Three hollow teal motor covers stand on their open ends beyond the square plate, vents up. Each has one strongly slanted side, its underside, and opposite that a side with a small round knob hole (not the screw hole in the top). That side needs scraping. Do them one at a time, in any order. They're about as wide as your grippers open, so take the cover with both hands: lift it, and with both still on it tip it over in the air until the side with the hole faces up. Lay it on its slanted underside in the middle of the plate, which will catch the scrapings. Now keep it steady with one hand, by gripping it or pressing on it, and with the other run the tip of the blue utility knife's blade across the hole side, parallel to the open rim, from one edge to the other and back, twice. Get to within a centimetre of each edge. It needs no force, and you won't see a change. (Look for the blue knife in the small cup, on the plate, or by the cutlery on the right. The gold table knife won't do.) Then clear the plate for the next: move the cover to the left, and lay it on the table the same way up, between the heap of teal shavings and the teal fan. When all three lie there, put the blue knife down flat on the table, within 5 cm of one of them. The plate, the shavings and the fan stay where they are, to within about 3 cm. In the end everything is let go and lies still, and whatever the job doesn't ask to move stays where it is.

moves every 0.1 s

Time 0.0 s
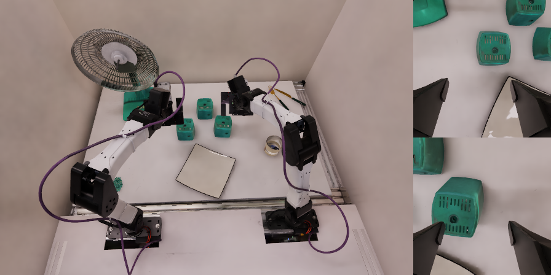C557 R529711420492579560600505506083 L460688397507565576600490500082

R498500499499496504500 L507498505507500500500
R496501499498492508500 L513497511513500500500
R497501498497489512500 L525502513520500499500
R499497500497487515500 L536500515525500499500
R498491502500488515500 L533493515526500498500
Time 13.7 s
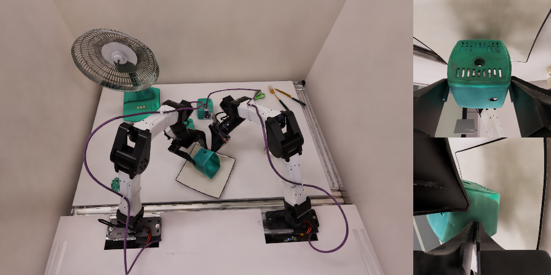C557 R503720374428556459530578554000 L490718368533592477557500582078

R499503498495499502500 L502498495497498498490
R499502499497499502500 L502498496498499498490
L502497497
L502496499
R499498501 L501496500
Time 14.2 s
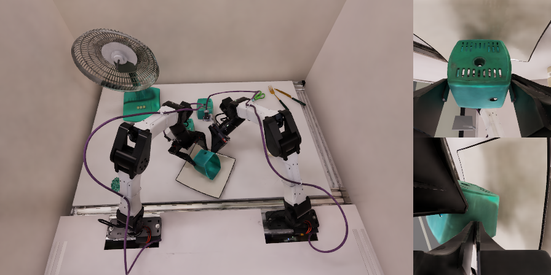C557 R503721373428553457529581551000 L491719367534591475556501583078

R499499501 L501497500
L500497500
L500497500
L500497500
L500497500
L500497500
L500498500
L500498500
L500498500
L500498500
L500498500
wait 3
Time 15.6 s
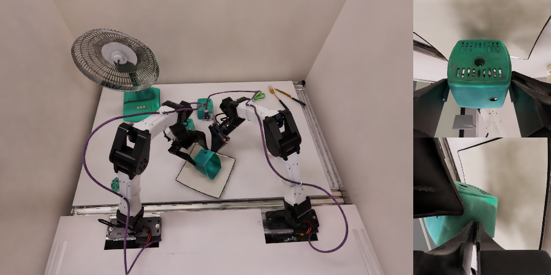C557 R503721373427553457528581551000 L491718367535590476556500583078

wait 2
R500505500 L500506501
R500511500 L500511501500500500490
R500515500 L500514501
R501519499 L499517500500500499490
R502520497 L499516500
R502521496497500498500 L498516499
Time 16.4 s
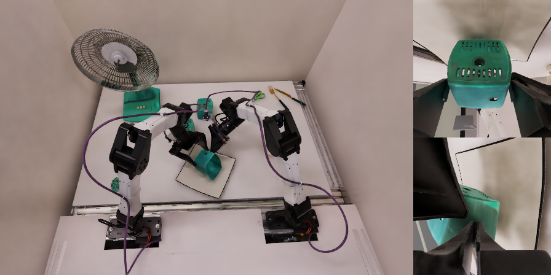C557 R502722374426553458527580554000 L491720367537590477556498583078

R510515501497503494500 L497512500
R517509505497505491500 L497510499
R529499507498511485500 L497509499
R538492508499515480500 L497509499
R547484508502518477500 L496509497497499502490
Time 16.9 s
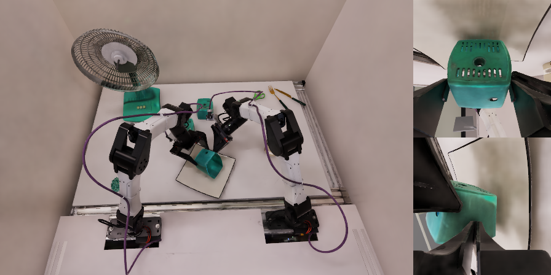C557 R507723376428558462537579549000 L492721369539590480556494583078

R550474507504518477500 L495509495496499503490
R544476505505515480500 L495509494495500503490
R546481503503514480514 L495508494496500503490
R549488501501514479508 L496507495496500503490
R551491499500514479507 L497507495496500503490
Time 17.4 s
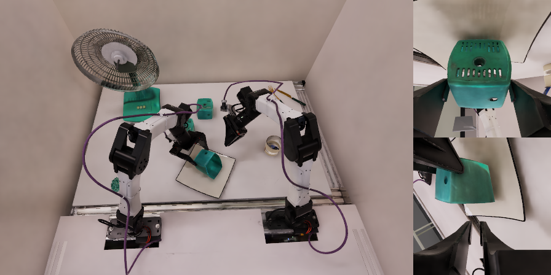C557 R520711379433571477557568546009 L492722368538590479555496583078

R555489500501514479510 L497506496497500502490
R556487500502514479513 L498504497
R556487499502514479510 L498501499
R557488500502514479517
R558489501503515479517
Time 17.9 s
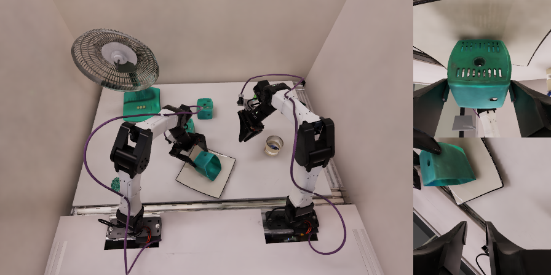C557 R536705380443581489573557538029 L491723367537590476555499583078

R556490502503514480513
R557490503504515479513
R558490503505516479512
R551492503505514481509
R553494504506516479500
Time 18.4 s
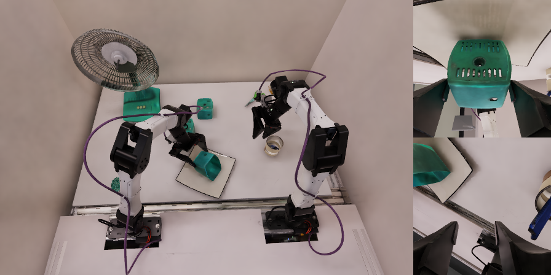C557 R552700382456590501586542528047 L491723367537590476555499583078

R552497504506517478500
R545500502505515481500
R543504501505516481500
R540507500504516481500
R537509501504515482500
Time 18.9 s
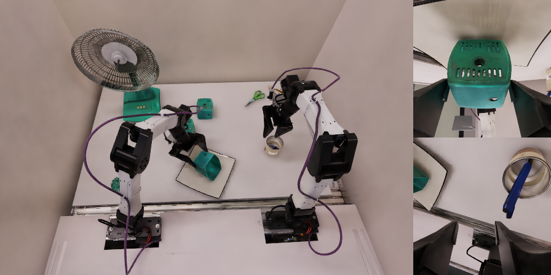C557 R563699381471595510595527516047 L491723367537590476555499583078

R534510503505516482500
R531511503506515482500
R528511502506515483500
R525508503505513484500
R522508504506513485500
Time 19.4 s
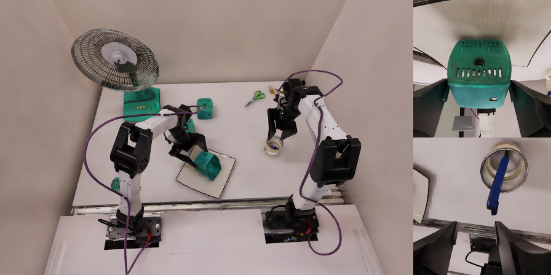C557 R569702381483597516599516505047 L491723367537590477555499583078

R520510505506513484500
R518512503506514484500
R516510503506513484500
R515507505506511487500
R515504506505508489500
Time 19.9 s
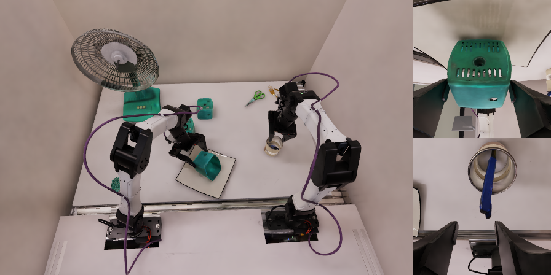C557 R571705380494598519600507496047 L491723367537590477555499583078

R514502506504506491500
R513502504504505491500
R513502504503505492500
R512502504503504492500
R511501503503503493500
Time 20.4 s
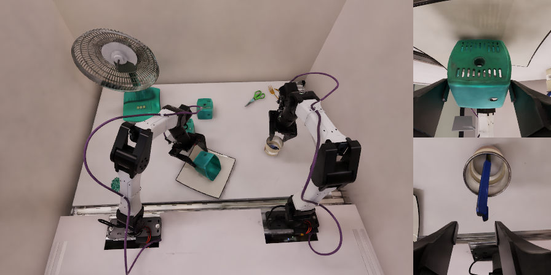C557 R572705381498598521600504493047 L491723367537590477555499583078

R509501502502502494500
R507500501502502496500
R504500501
hold
hold
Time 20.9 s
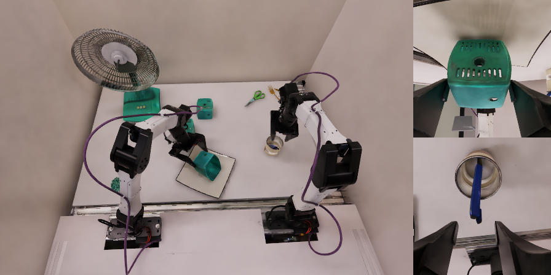C557 R574705382503597524600499491047 L491723367537590477555499583078

hold
hold
R499503498500503502500 L501500500
R498506497500506504500 L501501500
R498511496502512506500
R498513497503516509500
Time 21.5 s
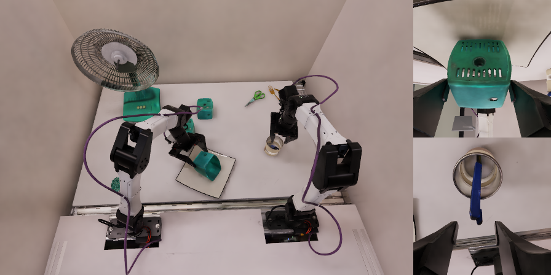C557 R574708380503597523599500486047 L491723367537590476555499583078

R498516500504517510500
R497516503505517511500
R497511506504513509500
R497510507503508507500
R497508508503504505500
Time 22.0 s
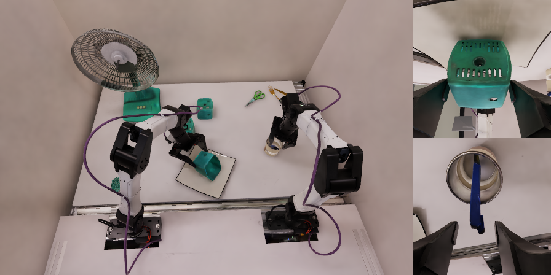C557 R574714379501597526595507471047 L491723368537590477555499583078

R498510506502502504500
R499508503501502503500
R499507503501501503500
R499507503501501503500
R499509502500501503500
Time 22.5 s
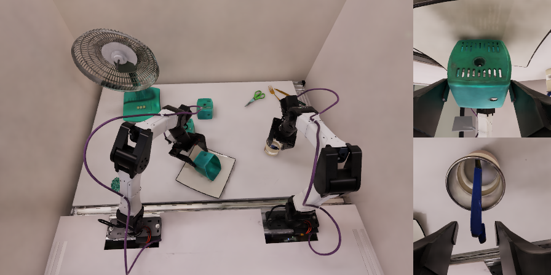C557 R573717379500596527595508470047 L491723368537590477555499583078

R499510502500501503500
R499508503500501503500
R499506503500501503500
R499503503500501503500
R499503502500501503500
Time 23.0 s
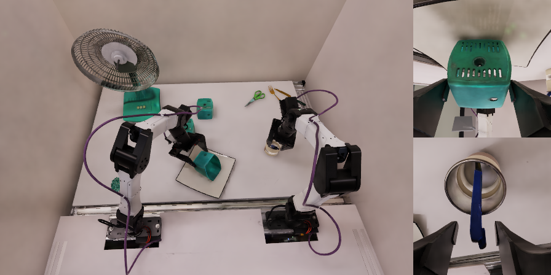C557 R573718380500596528595509470047 L491723368537590477555499583078

R499503501499501503500
R499503500499500503500
R499502500
R499502500
R499502500
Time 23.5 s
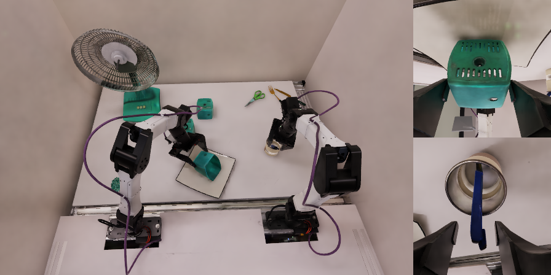C557 R573718380498596528595511469047 L491723368537590477555499583078

R500502500
R500502500
R501502500
R501502500
hold
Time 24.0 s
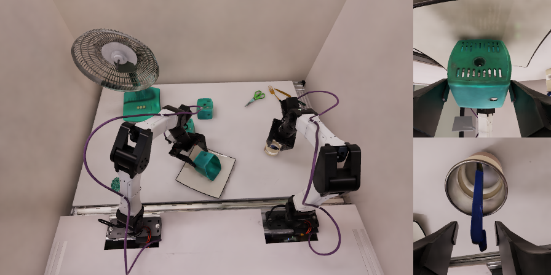C557 R573719380498596527594511469047 L491723368537590477555499583078

hold
R501500500500500500460
R500500500500500500460
R500500500500500500463
R500500500500500500482
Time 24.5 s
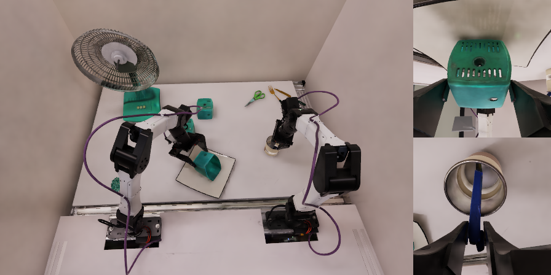C557 R573719380498596527594511469018 L491723368537590477555499583078

R500500500500500500482
R500500500500500500482
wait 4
R500489496498500500490
R500478491497500499490
R500459489496500499490
R499442489
R498429495501500500490
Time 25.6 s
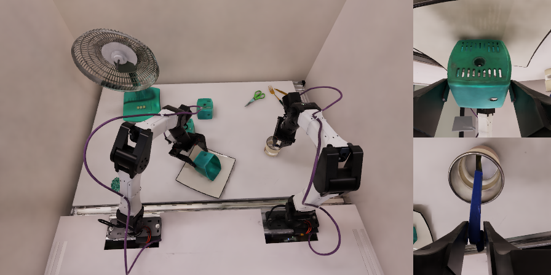C557 R573710379498597524594510469018 L491723368537590477555499583078

R498426496503500500490
R495438502510499500490
R490451508517498501490
R481473517522497500490
R473484527527497500490
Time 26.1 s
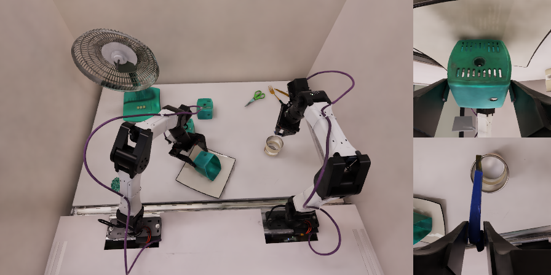C557 R570695382496593536595514473018 L491723368537590477555499583078

R475492530525498500490
R475501534524499499490
R476503539525500499490
R472505541528500498490
R478496534524501500490
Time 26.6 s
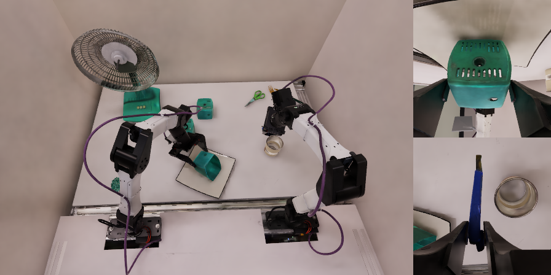C557 R560704389495586552597516483018 L491723368537590477555499583078

R478493537525501500490
R478493540525501500490
R473502541525500499490
R478500532520501499490
R477503534519501499490
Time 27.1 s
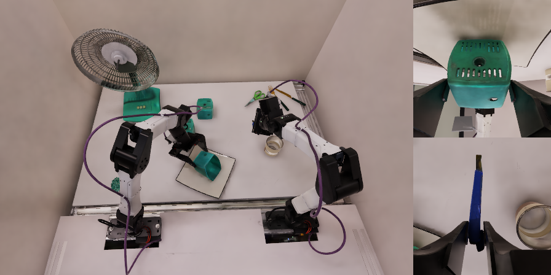C557 R552710397494576565598517489018 L491723368537590477555499583078

R477503536520501499490
R472507539522499498490
R477503532519499499490
R477502533520499498490
R477499536523498497490
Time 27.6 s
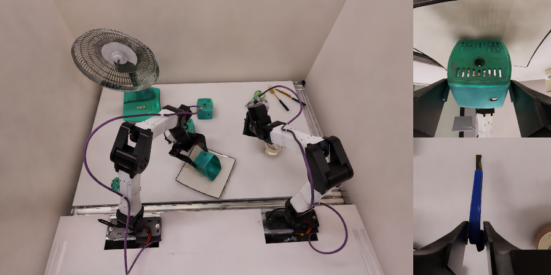C557 R545720404494568573599515494018 L491723368537590477555499583078

R473501538524497496490
R471509535524494494490
R473508533524494494490
R477501531524495495490
R482496527524495495490
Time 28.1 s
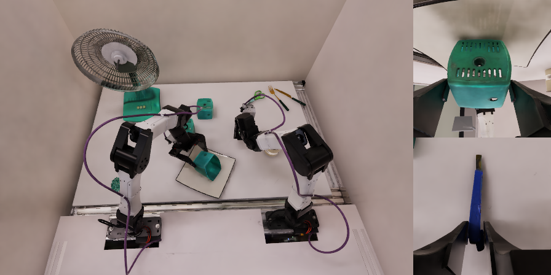C557 R537734411492558581600507506018 L491723368537590477555499583078

R486491523523495496490
R489489520522495496490
R489488518520496497490
R490485515516497498490
R491485511513498499490
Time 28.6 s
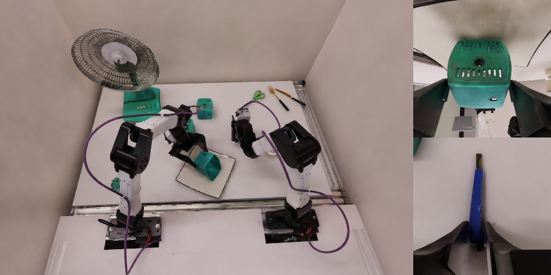C557 R535738415489547588599500513019 L491723368537590477555499583078

R493486509510499500490
R494489507509500501490
R494493506508500501490
R494494505508500501490
R495494505507500500490
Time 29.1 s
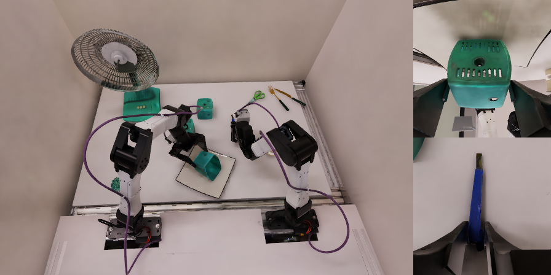C557 R534739416488543589599499514019 L491723368537590477555499583078

R495493504506500500490
R495492503505500500490
R496492502504500500490
R496492502504500500490
R496492502504500500490
R496492502504501500490
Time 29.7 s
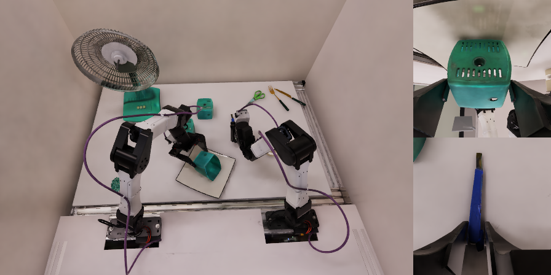C557 R534739416487542590599498515019 L491723368537590477555499583078

R497492502504501501490
R498493503503501501490
R501494503
R501496503
R501497502
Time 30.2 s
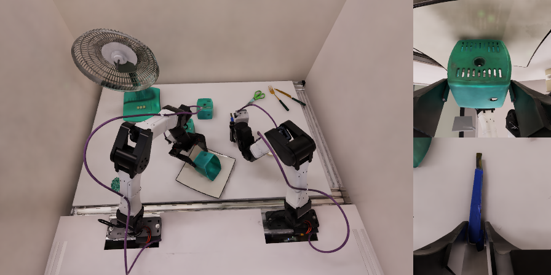C557 R533738416488540591599498514019 L491723368537590477555499583078

R501498502
R500498502
R500498502
R500498501
R500498501
R500498501
R500498501
R500498501
R500498501
R499498501
R499498501
R499498501
hold
R499498501
R499498501501500500522
R499498501501500500522
R499498501501500500521
hold
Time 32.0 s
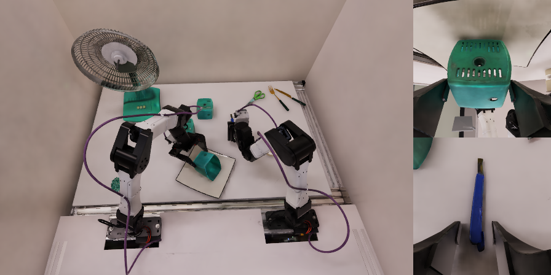C557 R533737416488539591599499514039 L491723368537590477555499583078

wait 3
R500493504502500500500 L500501500
R499485508504500500500 L500502500
R498482518506500501500
R496481525507500501500
R496483527507500501500
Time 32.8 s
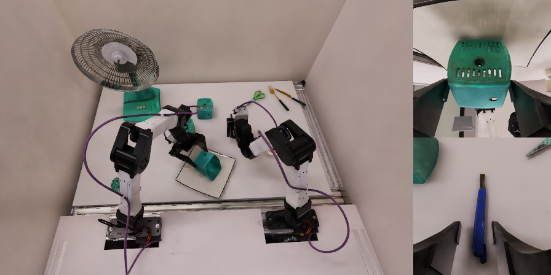C557 R531732421487533593599499514039 L491723368537590477555499583078

R499493519504500500500
R500505514
R500514510
R500516511497499499500
R500516509497498499500
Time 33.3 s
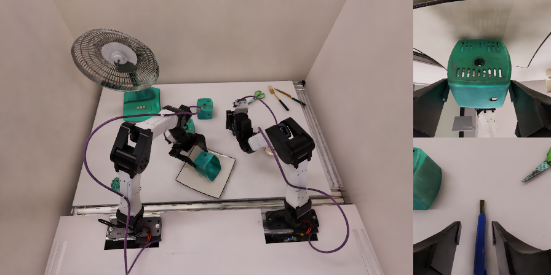C557 R531727428488527596599500512039 L491724367537590477555499583078

R499518507497498498500
R498518507497498498500
R496516508497497499500
R497514507497497499500
R498514504497497499500
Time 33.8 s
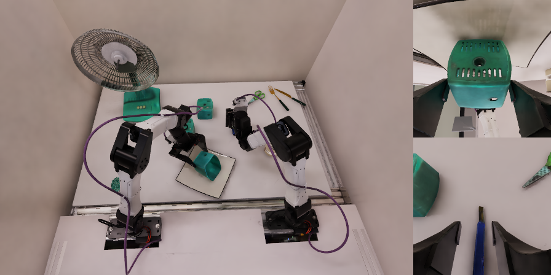C557 R531727432489526596599499512040 L491724368537590477555499583078

R498515501497498499500
R498517499496497499500
R498517498496497499500
R497516498496497499500
R498516499496497499500
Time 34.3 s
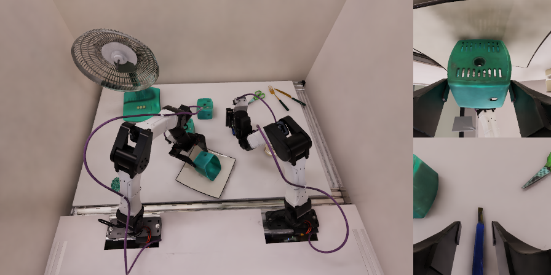C557 R531728432489527596599499512040 L491724368537590477555499583078

R498515499497498499500
R499510499497499499500
R499505499
hold
hold
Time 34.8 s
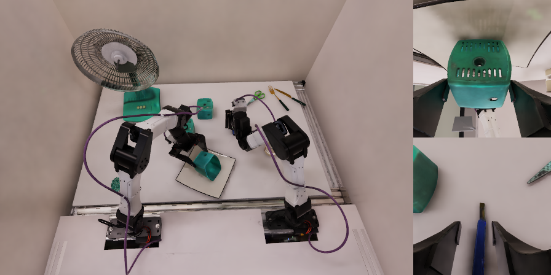C557 R530731432487529595599499514040 L491724368537590477555499583078

hold
hold
hold
R502501498500502500500
R503504497501503500500
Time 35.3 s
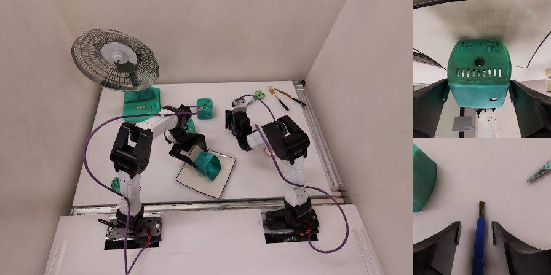C557 R530732432487530594599498514040 L491724368537590477555499583078

R504508497501505500500
R506512497501506500500
R506514497501507501500
R505511496501505501500
R503509496501504501500
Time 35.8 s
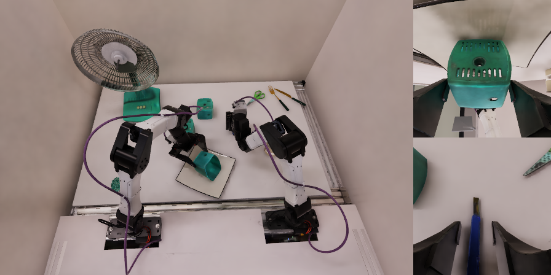C557 R532735432491531595599497510040 L491724368537590477555499583078

R501508496502503502500
R500511496501503502500
R501514495501503502500
R501511495501503502500
R500506495501502502500
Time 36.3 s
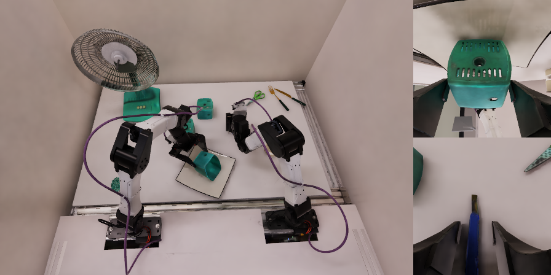C557 R533738432492530595599496509040 L491724368537590477555499583078

R500503495501502502500
R500502495501502502500
R500503495501502502500
R500503495501502502500
R500503495
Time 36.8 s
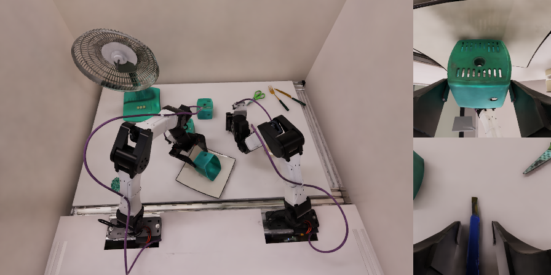C557 R532737432493529596600498508040 L491724368537590477555499583078

R500505494
R501507495
R502505497
R501503499
hold
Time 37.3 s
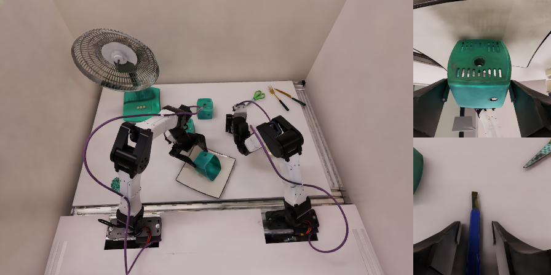C557 R532738431493529595600498507040 L491724368537590477555499583078

hold
R500502500500500500488
R500503500500500500488
R500503500500500500491
R500502500
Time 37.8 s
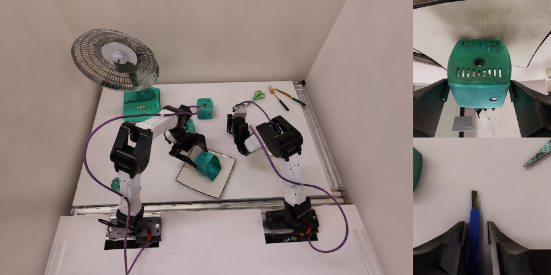C557 R532739431493529595600498507028 L491724368537590477555499583078

hold
hold
R500501500500500500472
R500501500500500500472
R500501500500500500482
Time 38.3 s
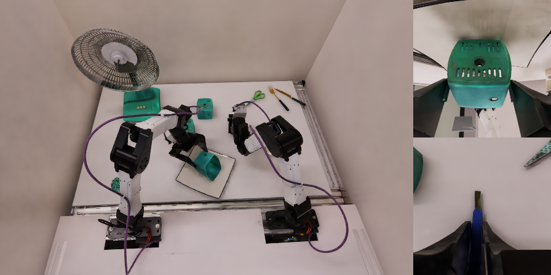C557 R532739431493529596600499507013 L491724368537590477555499583078

R501501500500500499487
R500501500499500499488
R501501500499500499488
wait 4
R500492496497499498490
R500482493495499497490
R497467482489493494490
R493452473484488492490
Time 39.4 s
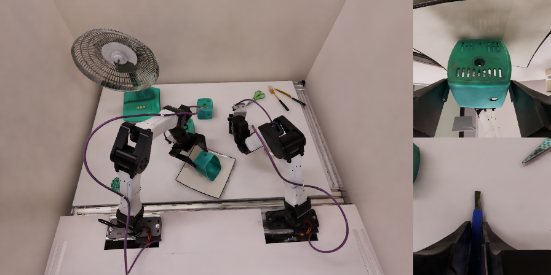C557 R533737428494536593600495509013 L491724368537590477555499583078

R486439461483483492490
R479432453484479493490
R474439444483478492490
R473448438482478491490
R475457443484481492490
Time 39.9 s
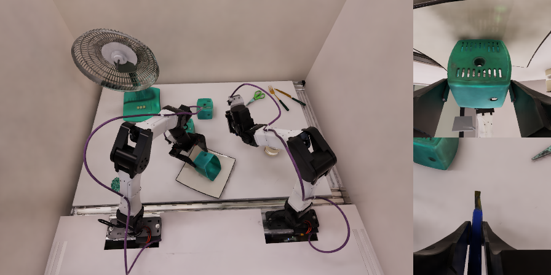C557 R527717411481555581595490530013 L491724368537590477555499583078

R479462448487484494490
R483464453489486495490
R488470467493490497490
R487466468494490498490
R484462467495489500490
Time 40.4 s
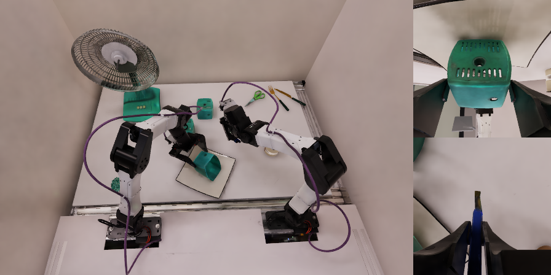C557 R523712395477569568589487544013 L491724368537590477555499583078

R481458462494488500490
R483459470496490502490
R483460468495490502490
R484463466494490501490
R481463459492488500490
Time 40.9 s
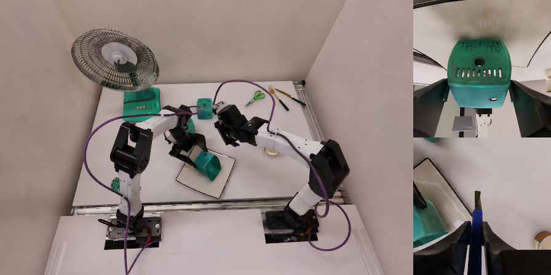C557 R517705383473577558582487556013 L491724368537590477555499583078

R483465467494490502490
R483466466491489501490
R484469465489488500490
R484472468490488500490
R480482471488486499490
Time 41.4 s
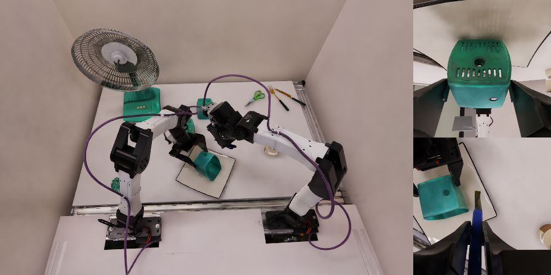C557 R511695372467582547573491567013 L491724368537590477555499583078

R481493474485484497490
R483502483486485496490
R485505489488486498490
R490505492492488499490
R493501494495491501490
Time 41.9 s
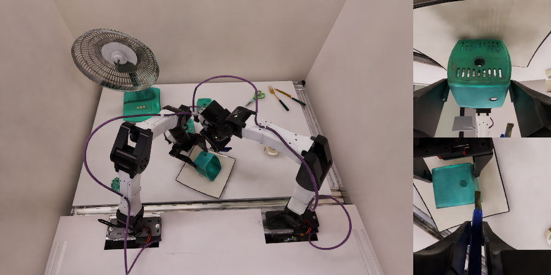C557 R506700368469590530564496576013 L491724368537590477555499583078

R494497497498494503490
R494496499499496504490
R495498500500497504490
R495501500500497504490
R496504500500497504490
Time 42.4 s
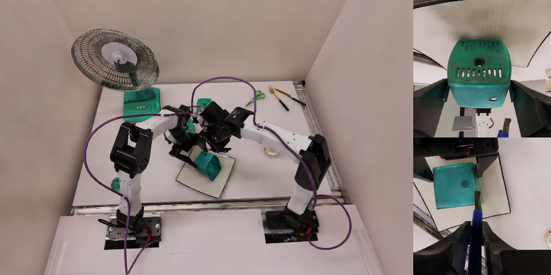C557 R506702367469591529563497578013 L491724368537590477555499583078

R497504500500497503490
R496500500500497503490
R495496501500497504490
R496495501500498504490
R496495500500498504490
